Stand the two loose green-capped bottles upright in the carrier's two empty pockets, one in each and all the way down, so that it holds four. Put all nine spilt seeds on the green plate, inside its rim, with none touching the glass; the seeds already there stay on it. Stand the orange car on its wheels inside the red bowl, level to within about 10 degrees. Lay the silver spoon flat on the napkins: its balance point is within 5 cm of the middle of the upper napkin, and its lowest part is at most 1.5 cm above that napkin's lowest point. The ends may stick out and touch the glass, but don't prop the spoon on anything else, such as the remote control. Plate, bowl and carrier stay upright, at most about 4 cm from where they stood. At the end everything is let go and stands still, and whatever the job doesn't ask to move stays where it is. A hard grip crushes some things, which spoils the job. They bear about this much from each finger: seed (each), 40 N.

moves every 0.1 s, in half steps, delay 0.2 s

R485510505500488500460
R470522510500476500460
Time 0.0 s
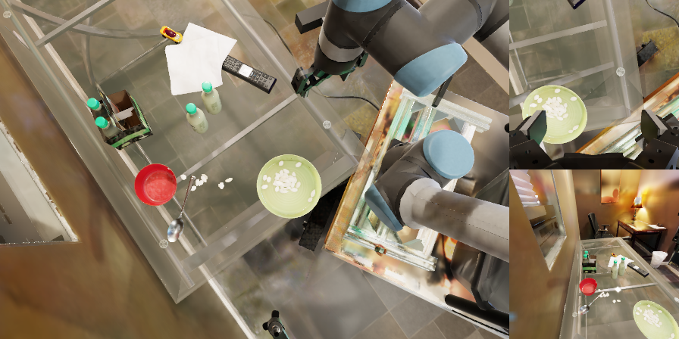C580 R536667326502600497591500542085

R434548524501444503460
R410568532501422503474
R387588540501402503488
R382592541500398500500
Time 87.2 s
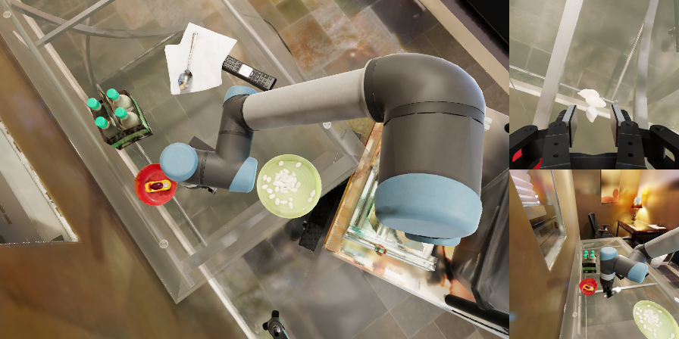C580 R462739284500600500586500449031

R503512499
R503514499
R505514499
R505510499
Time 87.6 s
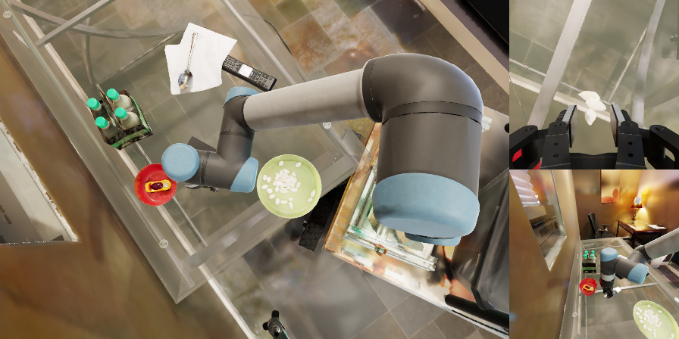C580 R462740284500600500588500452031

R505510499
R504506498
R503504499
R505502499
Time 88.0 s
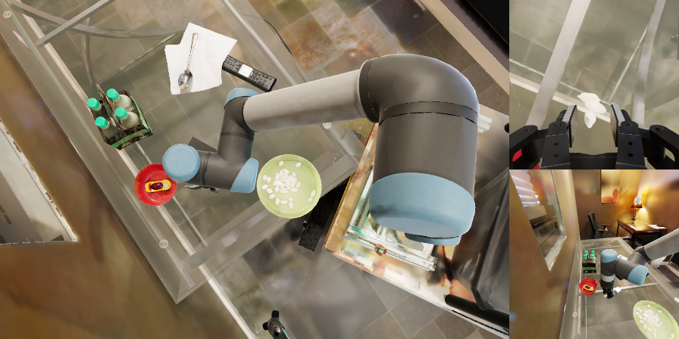C580 R462741284500600500588500452031

R504502498
hold
hold
hold
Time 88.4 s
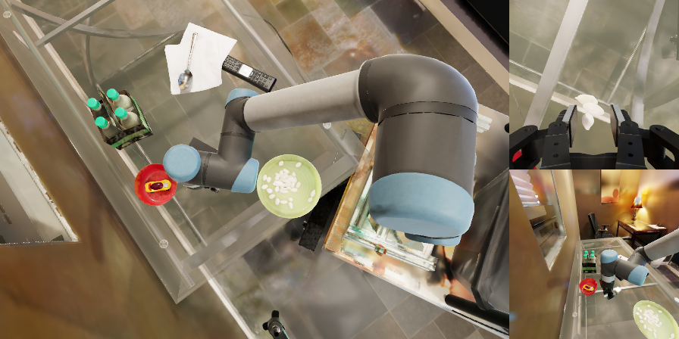C580 R463742284500600500588500452031

R500500500500500500486
R500500500500500500486
R500500500500500500486
hold
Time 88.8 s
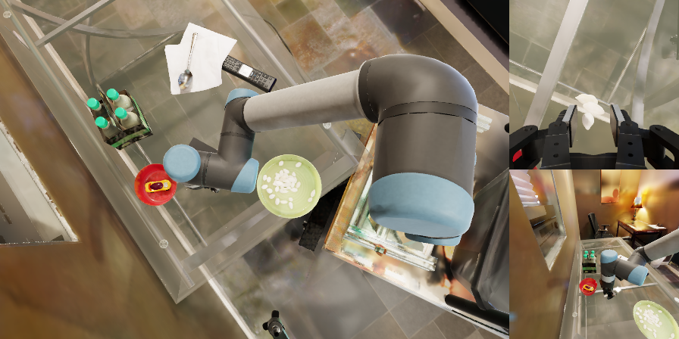C580 R463742284500600500588500452019

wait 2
R503488499
R507476500
R540464491
R572460485
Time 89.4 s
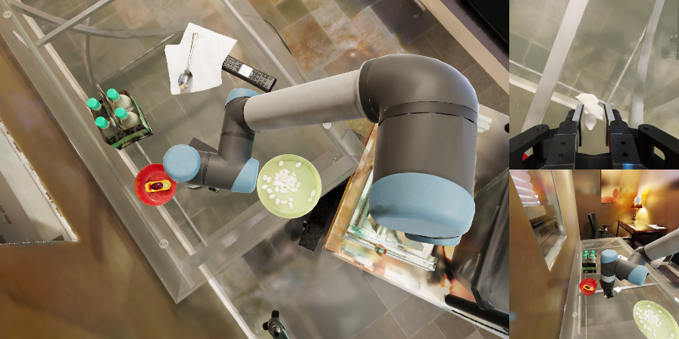C580 R463741284500600500588500452018

R610464480
R623468478
R634478475
R633484473
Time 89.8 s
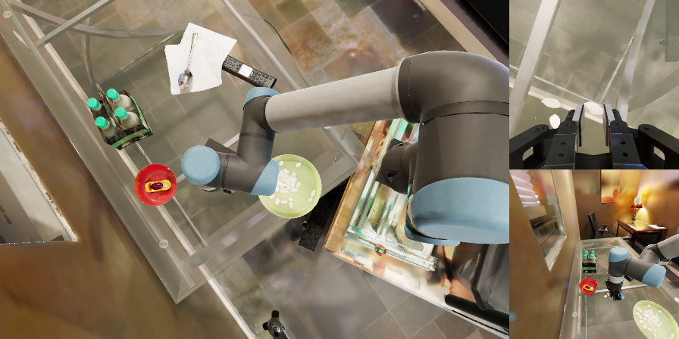C580 R477735282501600500588499452018

R625496475
R614504478
R586516484
R568526487
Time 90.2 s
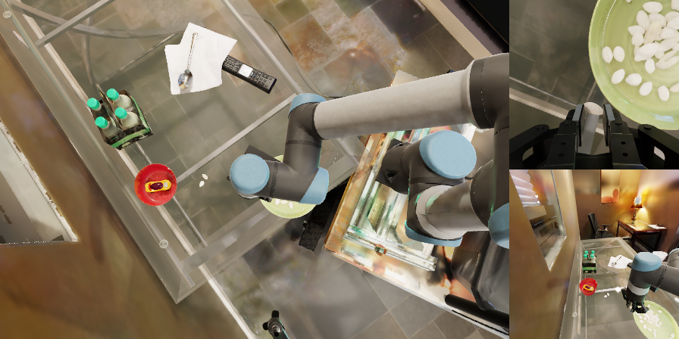C580 R500733277501600500588499452018

R535528493
R516524496
R500514500
R503508499
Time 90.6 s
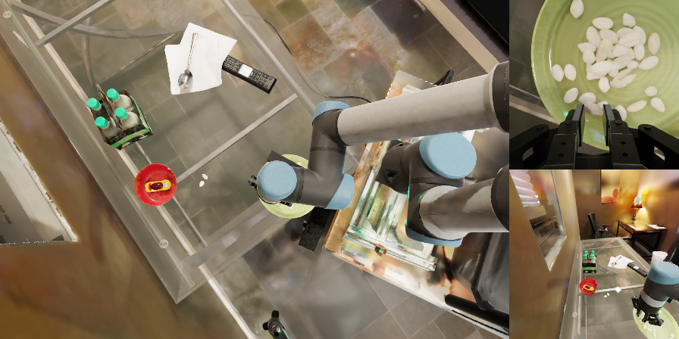C580 R511737275500600500588500452018

hold
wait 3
R500500500500500500507
R500500500500500500507
R497486501500500500507
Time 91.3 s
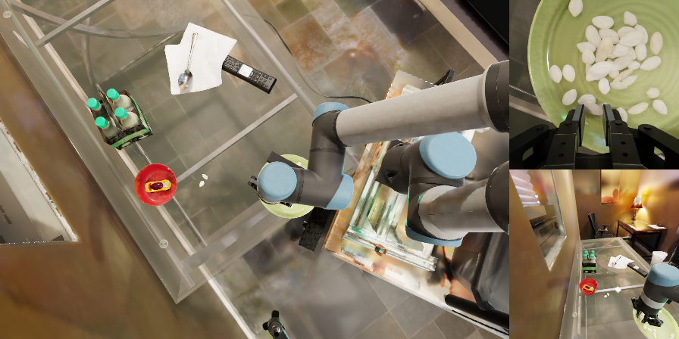C580 R511738275500600500588500452018

R495474501
R459466506
R425470513
R385486520
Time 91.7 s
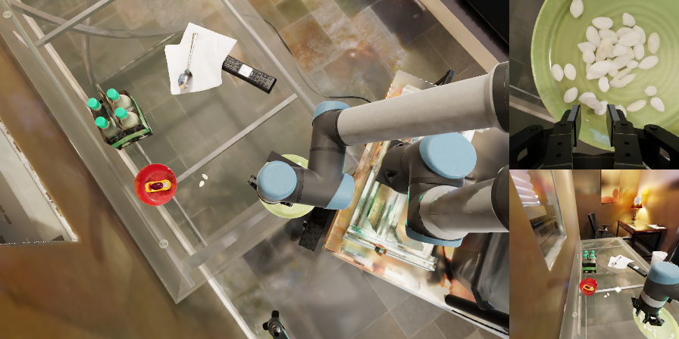C580 R510735275501600500588499452025

R374502522
R364516523
R364518523
R374518522
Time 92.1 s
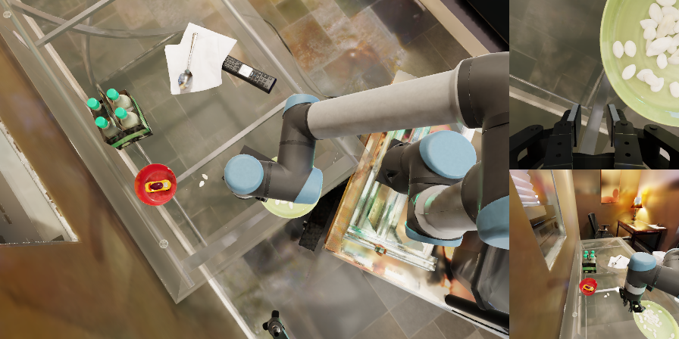C580 R489734279500600500588500452025

R386518522
R410512518
R422510516
R449504511
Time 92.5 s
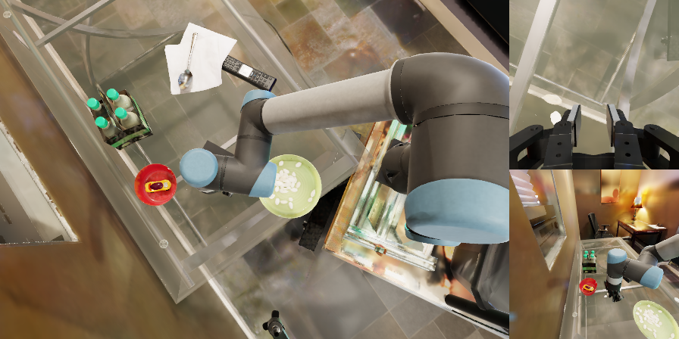C580 R468737282500600500588500452025

R464502509
R485500505
R492500505
R498500503
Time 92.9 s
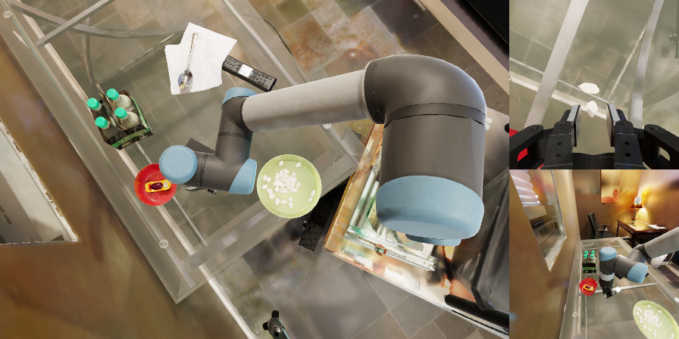C580 R461738283500600500588500452025

R498500503
R498500503
R498500503
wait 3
R501504498
R504508498
R504512498
R504514498
R501516498
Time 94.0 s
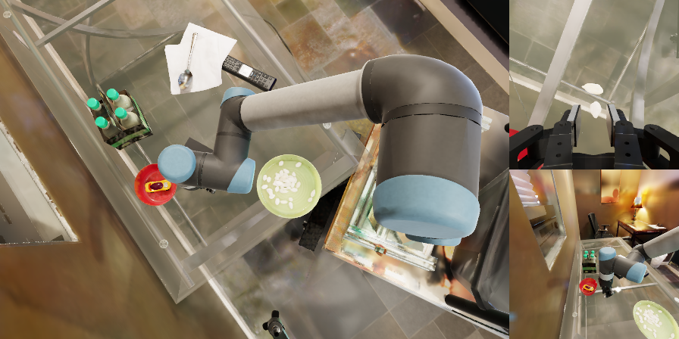C580 R461738283500600500588500452025

R502516497
R504512498
R504508498
R504504498
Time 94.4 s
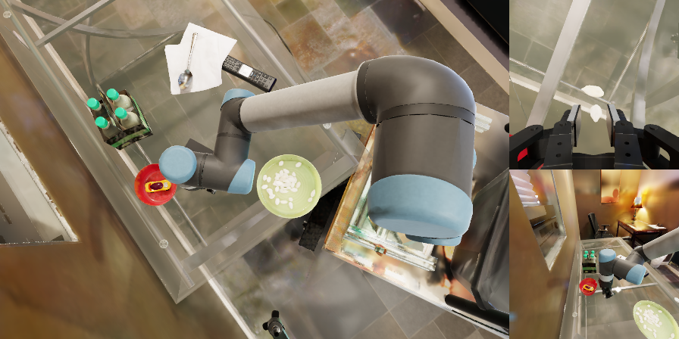C580 R461741283500600500588500452025

R501504498
hold
hold
hold
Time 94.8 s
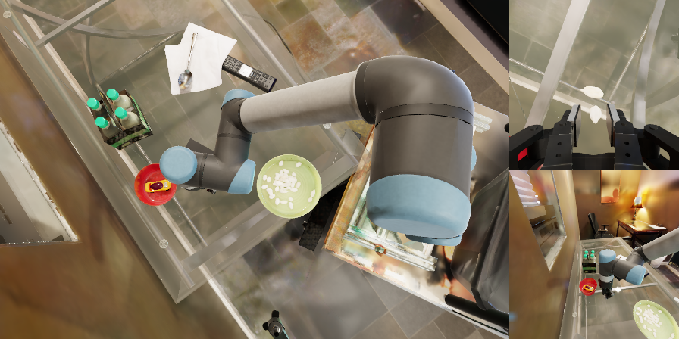C580 R461741283500600500588500452025

hold
R501500498500500500486
R501500498500500500486
R501500498500500500486
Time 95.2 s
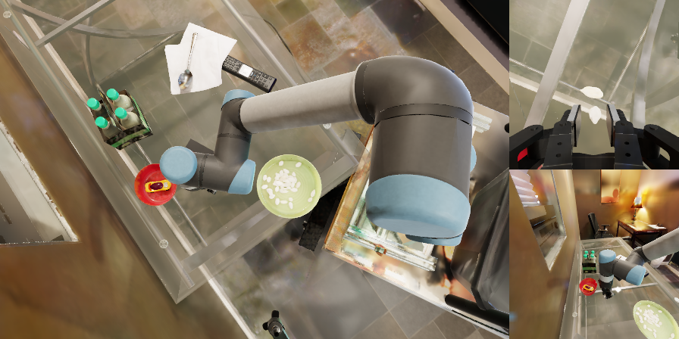C580 R461742283500600500588500452024

hold
hold
hold
R505486499
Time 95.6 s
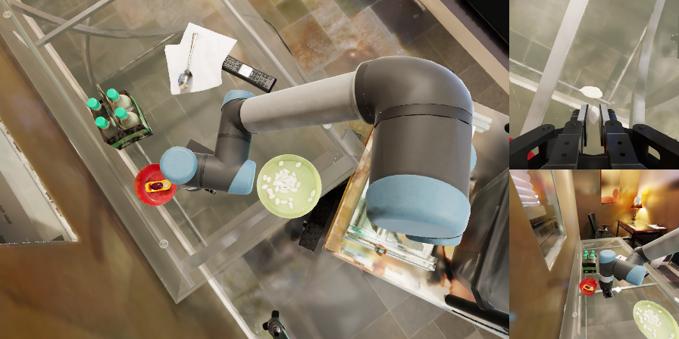C580 R461742283500600500588500452011

R510474499
R547462491
R583462487
R622464480
R633468477
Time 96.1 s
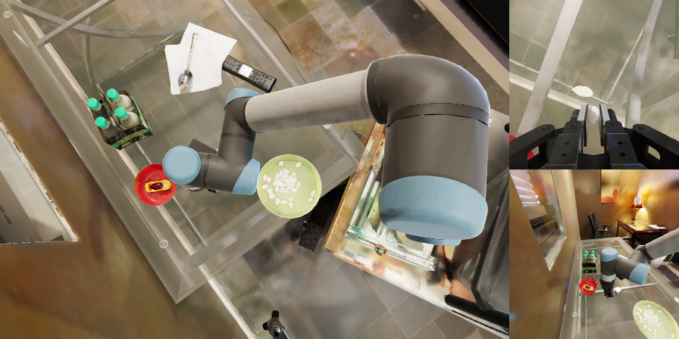C580 R466738282501600500588499452011

R644478474
R644484474
R636494477
R627500479
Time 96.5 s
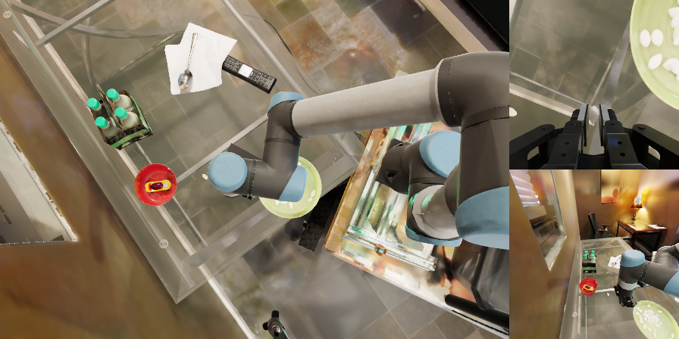C580 R494733277501600500588499452011

R601514484
R581524486
R540528491
R519526495
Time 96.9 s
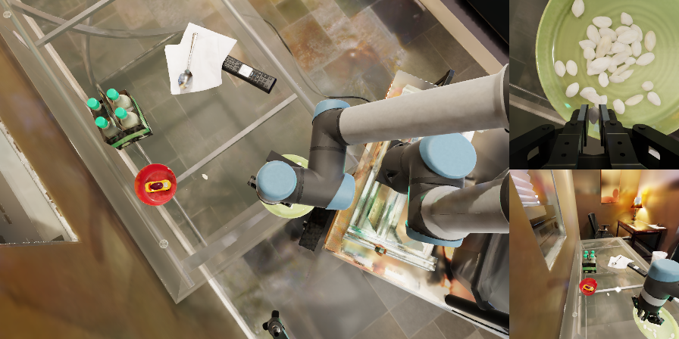C580 R512734274501600500588499452011

R500514500
R502506501
hold
hold
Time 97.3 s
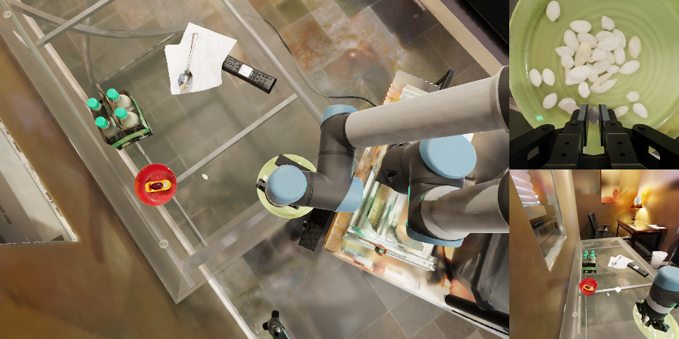C580 R516738273500600500588500452011

R500500500500500500509
R500500500500500500509
R495488501500508500509
R492476502500514500500
R463466511500544500500
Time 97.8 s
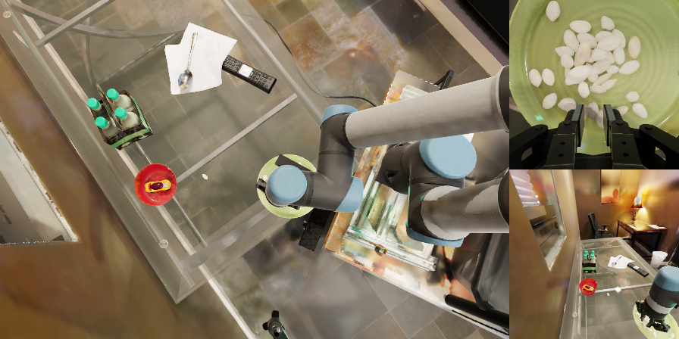C580 R516738273500600500588499452020

R436466517502570501500
R405472527502598501500
R398480530500604500500
R392490533499608502500
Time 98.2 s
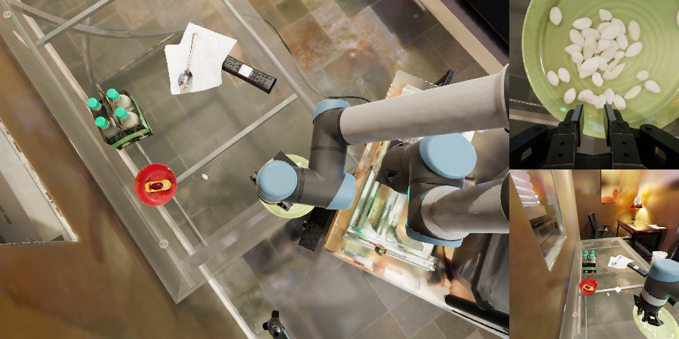C580 R509733275500600500570500428020

R390494532499606502500
R390504532500608500500
R390508532500608500500
R398518530500604500500
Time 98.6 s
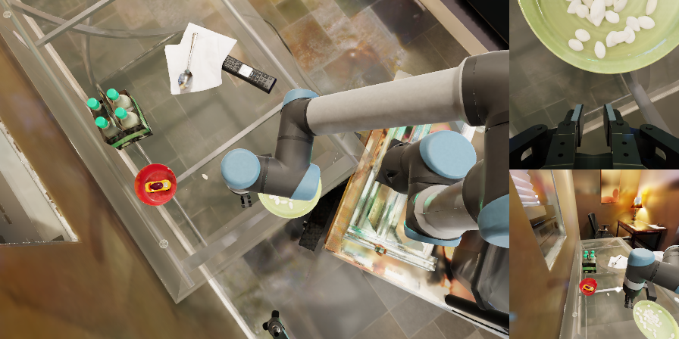C580 R490731281500600500510500401020

R404520528500596500500
R420526524498570499500
R429528520500548500500
R452524513500520500500
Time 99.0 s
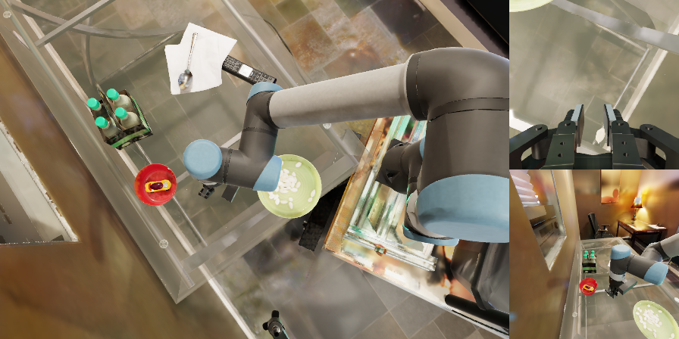C580 R472734286500600500450500413020

R465518512500508500500
R484510507
R491506504
hold
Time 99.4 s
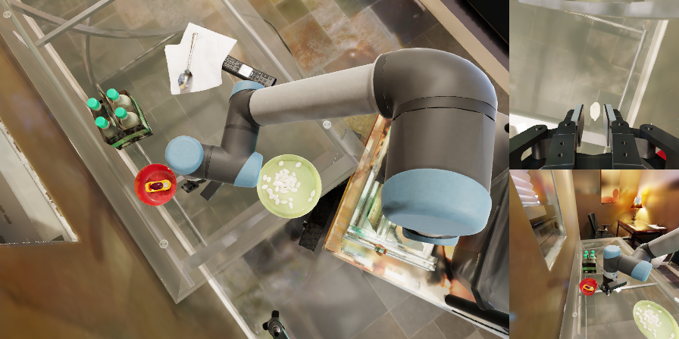C580 R464737288500600500438500421020

hold
R497510501
R498520499
R498522499
R500518500
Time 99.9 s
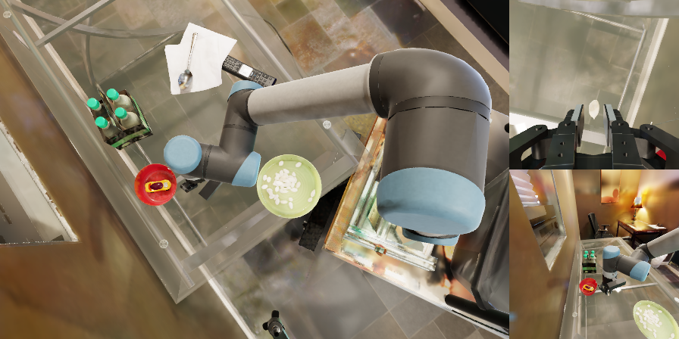C580 R463739288500600500438500421020

R502510501
R503508499
R503504499
R501504498
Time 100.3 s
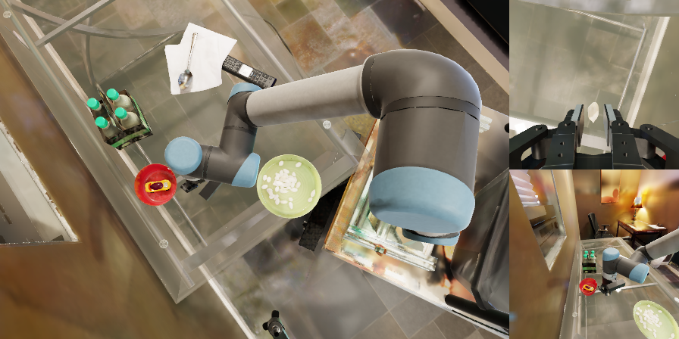C580 R463741288500600500438500421020

hold
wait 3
R501500498500500500489
R501500498500500500489
R500500500500500500489
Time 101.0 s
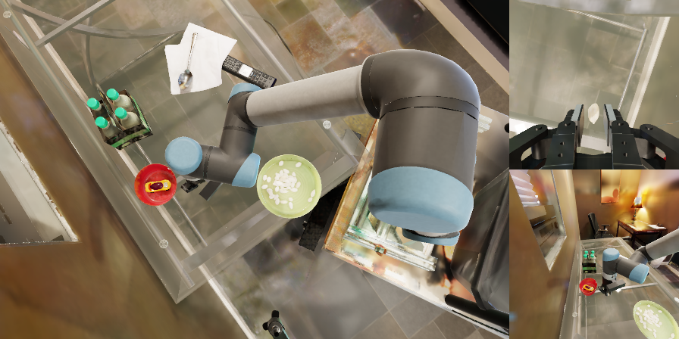C580 R463741288500600500438500421019

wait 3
R504486500
R508472498
R548460489
R586458482
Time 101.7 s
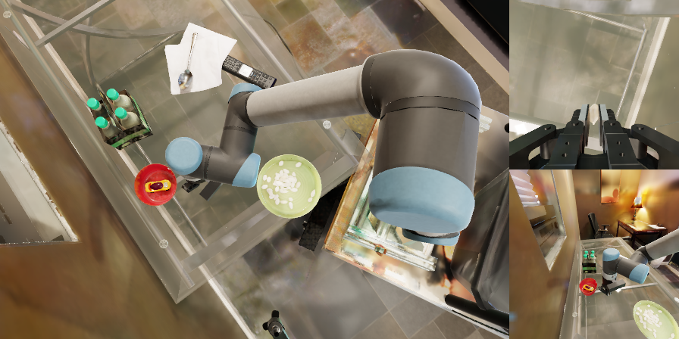C580 R464740288500600500438500421009

R625464475
R633472473
R641482471
R641488471
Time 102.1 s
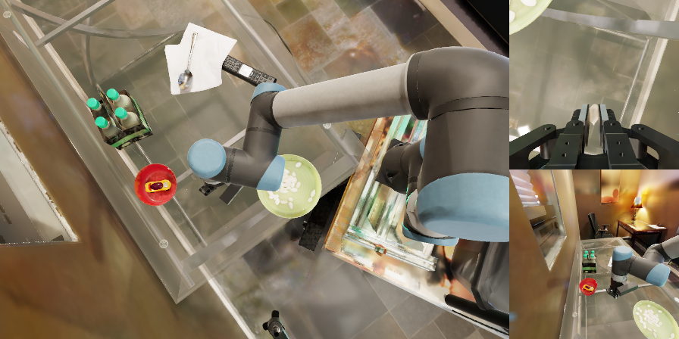C580 R483734284500600500438500421009

R642494469
R642498469
R634504471
R625508475
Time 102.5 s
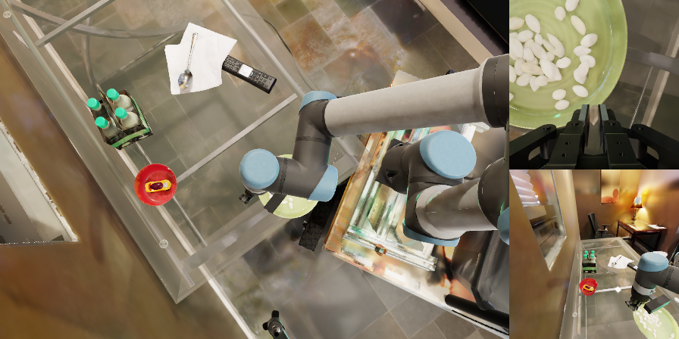C580 R506733279500600500438500421009

R599514478
R580516483
R546520490
R524520496
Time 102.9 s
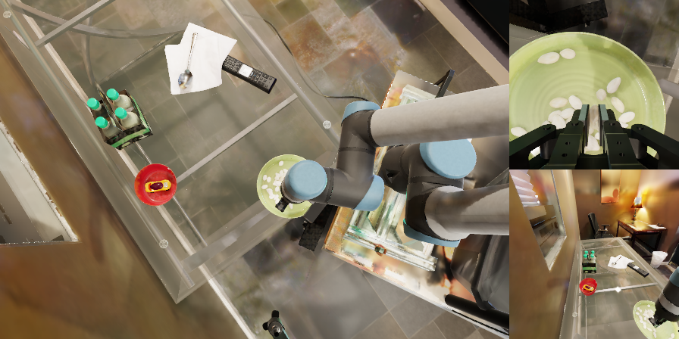C580 R527735275500600500438500421009

R505514499
R503506499
hold
hold
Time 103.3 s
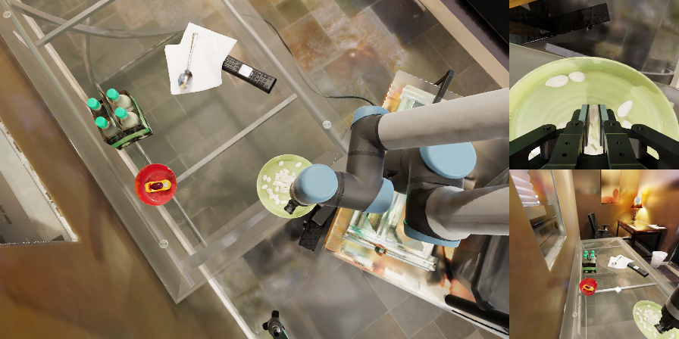C580 R531738274500600500438500421009

hold
R500500500500500500540
R500500500500500500540
R499482502500500500540
R498466503500500500530
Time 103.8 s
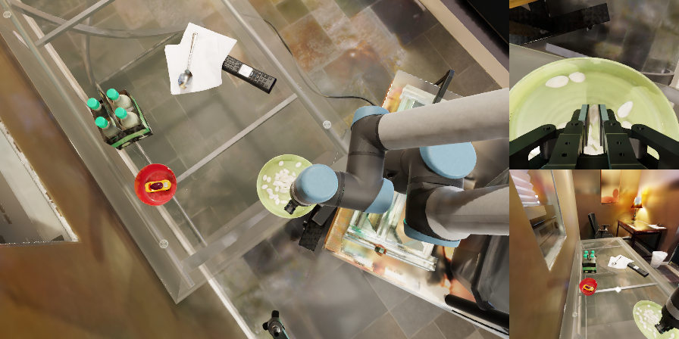C580 R531738274500600500438500421015

R489428510500500500518
R484404516500500500507
R479396520
R482410517
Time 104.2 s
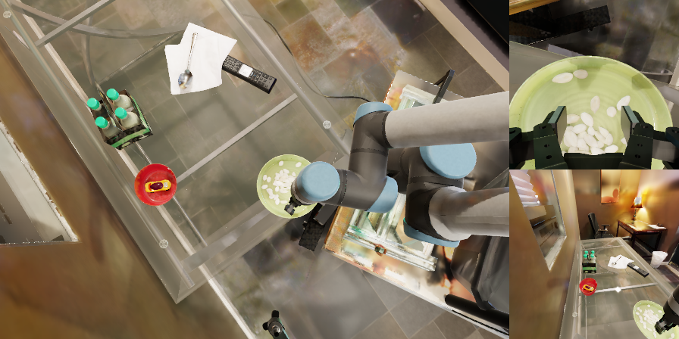C580 R531728275501600500438500421050

R487440513
R489458510
R494480506
R495488504
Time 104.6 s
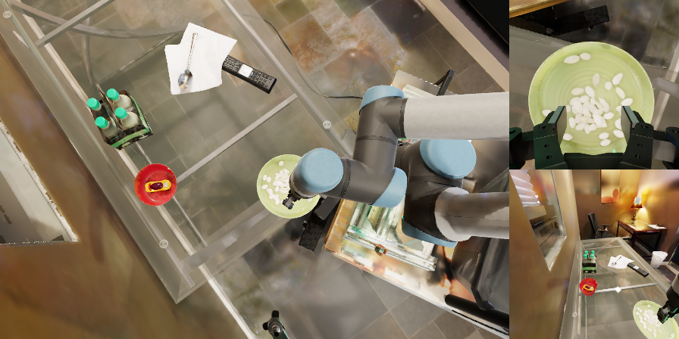C580 R529716277501600500438500421050

R496496502
R495498504
R495498504
R498498503
hold
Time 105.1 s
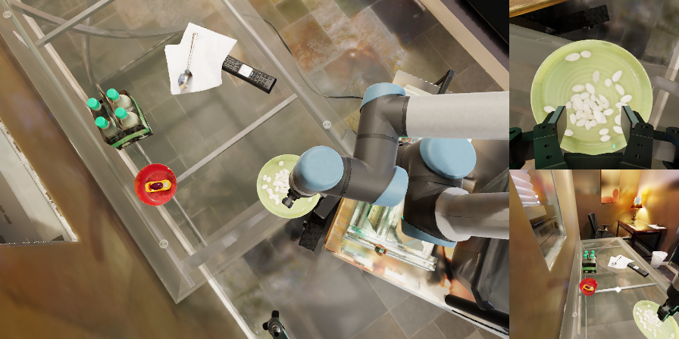C580 R528715278500600500438500421050

hold
hold
hold
hold
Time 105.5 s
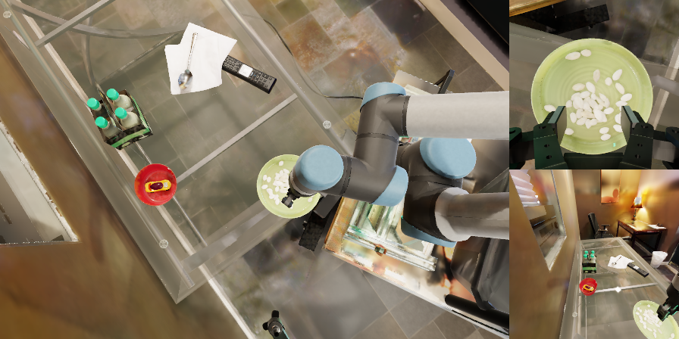C580 R528715278500600500438500421050

hold
hold
hold
hold
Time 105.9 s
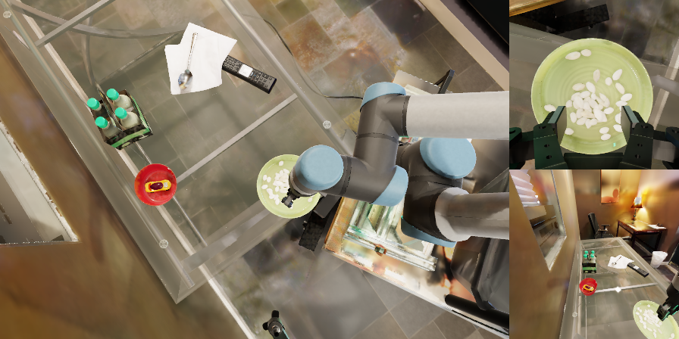C580 R528715278500600500438500421050

hold
hold
hold
hold
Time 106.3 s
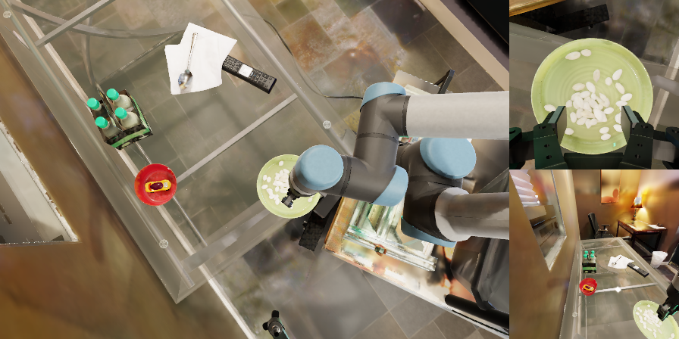C580 R528715278500600500438500421050

done
